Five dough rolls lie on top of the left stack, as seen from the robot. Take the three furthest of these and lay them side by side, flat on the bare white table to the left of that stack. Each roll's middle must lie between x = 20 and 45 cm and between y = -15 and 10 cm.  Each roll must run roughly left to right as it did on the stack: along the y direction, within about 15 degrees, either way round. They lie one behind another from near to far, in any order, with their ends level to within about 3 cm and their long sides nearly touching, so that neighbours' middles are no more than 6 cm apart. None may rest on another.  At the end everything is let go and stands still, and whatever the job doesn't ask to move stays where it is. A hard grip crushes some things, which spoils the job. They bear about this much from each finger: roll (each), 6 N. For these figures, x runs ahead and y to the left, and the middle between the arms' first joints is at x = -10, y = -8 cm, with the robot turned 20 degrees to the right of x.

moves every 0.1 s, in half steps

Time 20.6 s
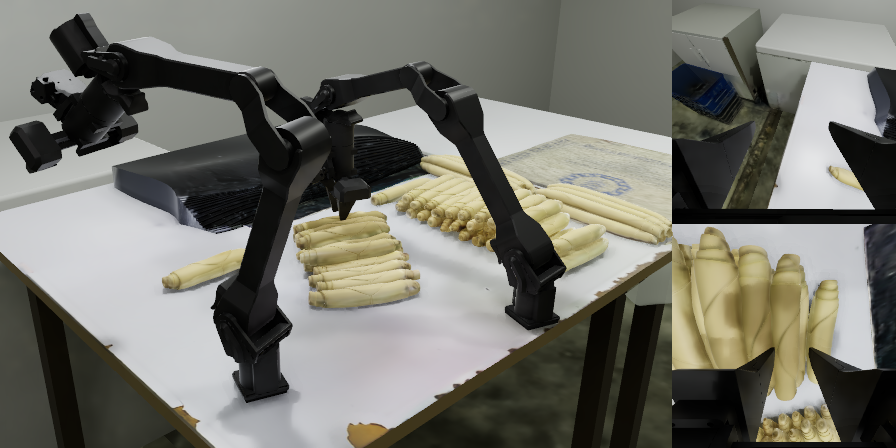C523 R498638581500600505466495594039 L392584504435565540552499586086

R493502517
R494502515
R498500511
R499500506
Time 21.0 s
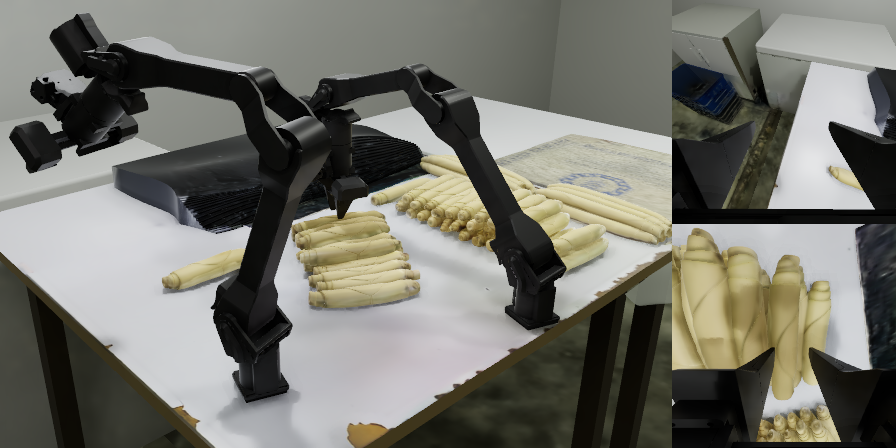C523 R497638583499600505466495594039 L392584504435565540552499586086

R502498500
R503496495
R504498489
R506502485
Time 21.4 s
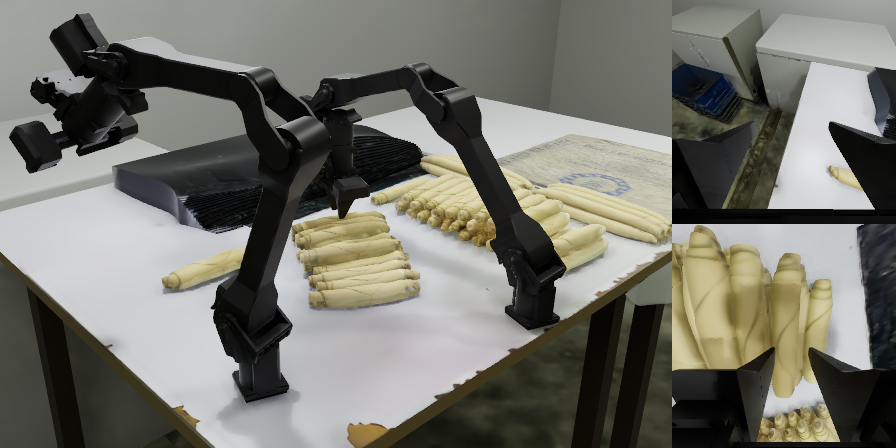C523 R498638582500600506466494594038 L392584504435565540552499586086

R504502489
R501500496
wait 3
R500502502
R500506500
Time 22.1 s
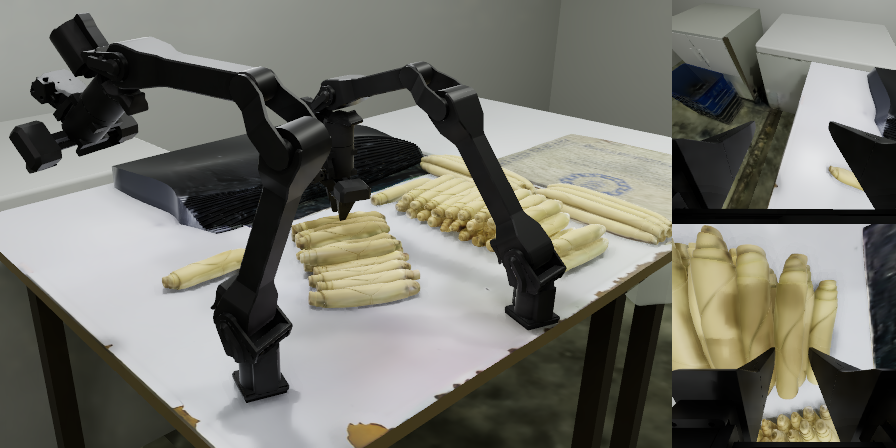C523 R498638581499600506466494594038 L392584504435565540552499586086

R502508500
R502508500
R500508500
R500506500
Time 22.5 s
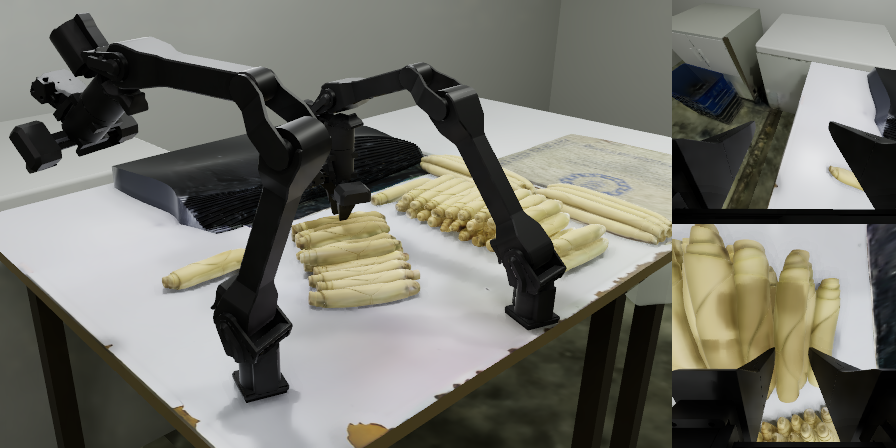C523 R498640581499600506466494594038 L392584504435565540552499586086

hold
hold
hold
hold
hold
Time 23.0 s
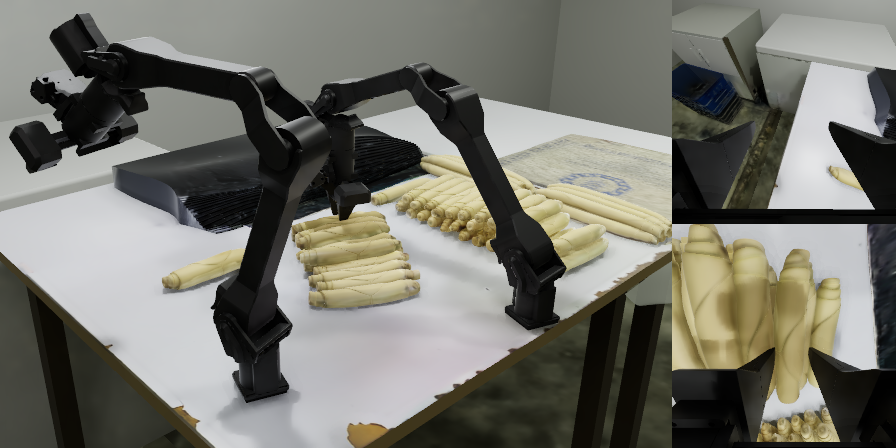C523 R499640581499600506466494594038 L392584504435565540552499586086

R500500502498500502487
R500500500498500500487
hold
hold
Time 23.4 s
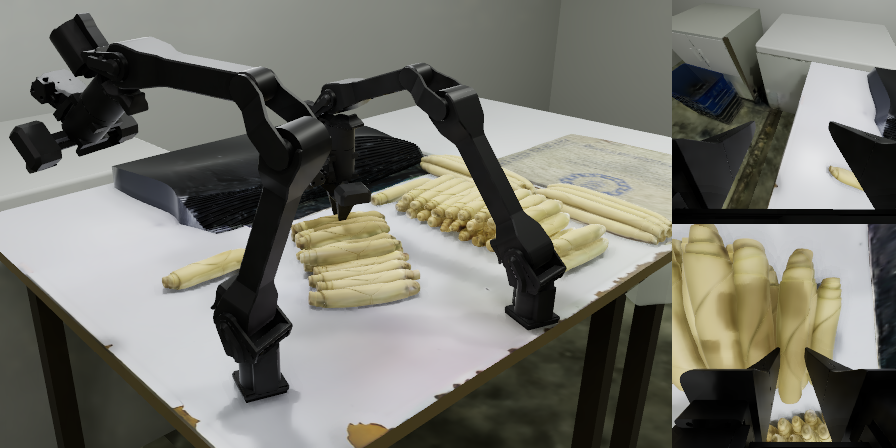C523 R499640581499600505466495594027 L392584504435565540552499586086

hold
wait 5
R500486500502498502500
R500468500
R483440487504500501500
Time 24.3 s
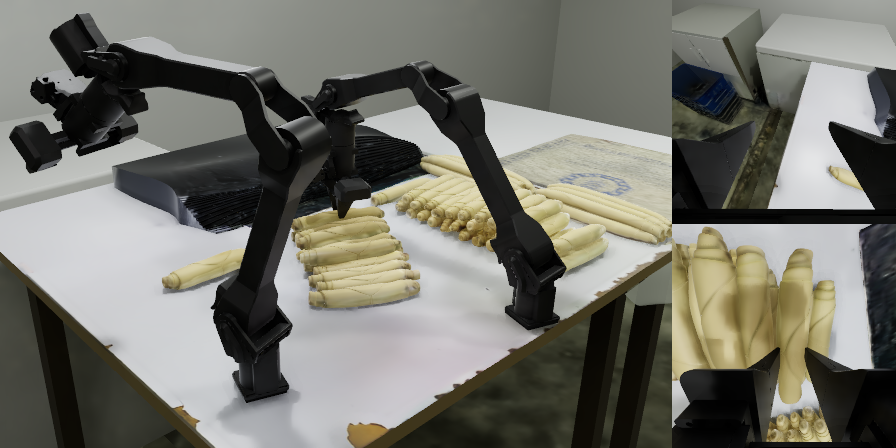C523 R498636581498600506465493594027 L392584504435565540552499586086

R469422471
R437446440507492503500
R417478417507486503500
R403500405509476505500
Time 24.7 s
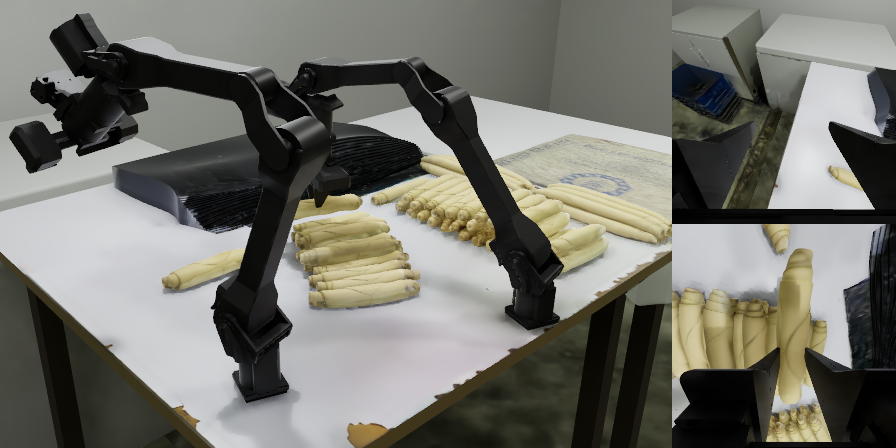C523 R487628571497599510461490591027 L392584504435565540552499586086

R403498407509472505500
R403498409511468506500
R403498407512468508500
R403500407512470508500
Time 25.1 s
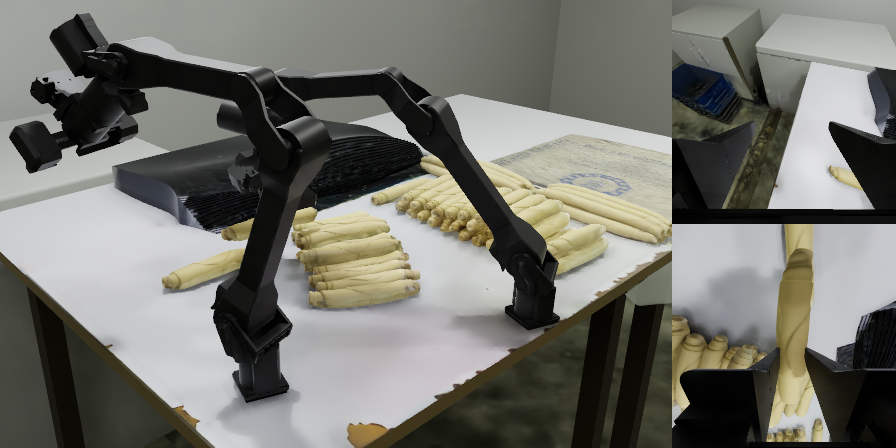C523 R465628550489598516441481579027 L392584504435565540552499586086

R403500409512474508500
R413514418512484510500
R425528428512494510500
R456538457505500505500
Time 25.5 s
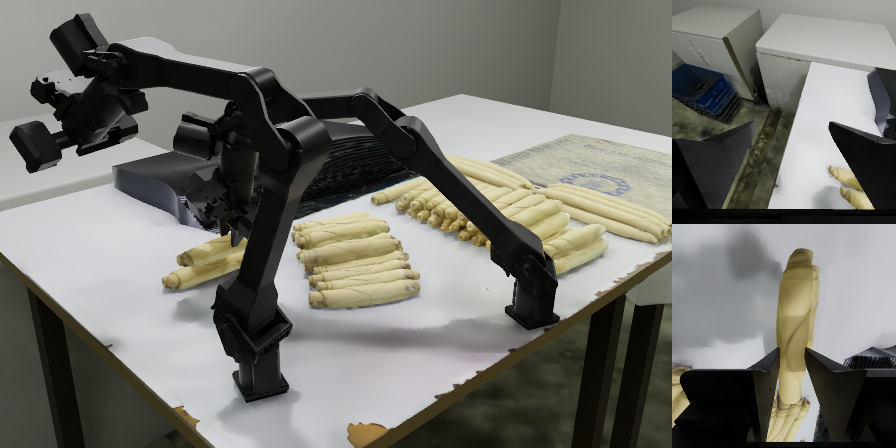C523 R449632534482596522435472570027 L392584504435565540552499586086

R481536481
R496522501
R498508500
hold
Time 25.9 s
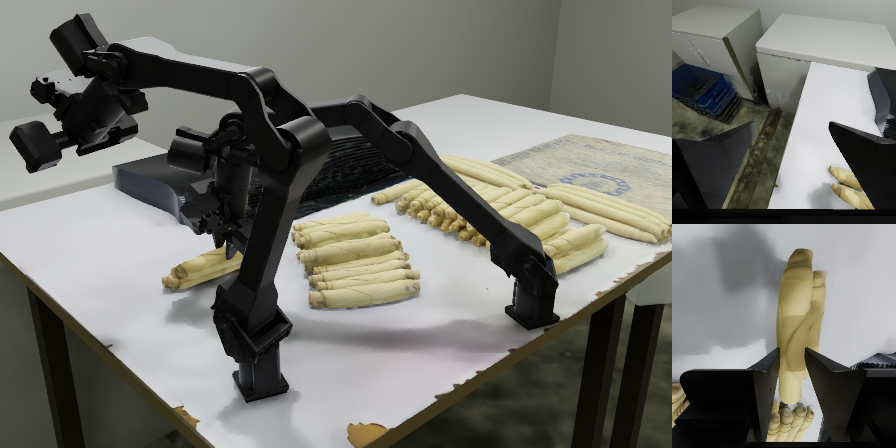C523 R448636533482596522435472571027 L392584504435565540552499586086

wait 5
R500508500498500498500
R500518502
R496530503495500497500
R497542505495500495500
